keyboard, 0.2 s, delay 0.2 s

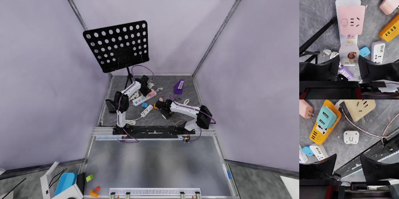R 135 848 298, 17 96 22, 67 6 -74, 84. L -64 832 530, 25 95 20, 54 4 -84, 58. Camera 941, -1 88 48, 100 1 0

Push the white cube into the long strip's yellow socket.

L> x14
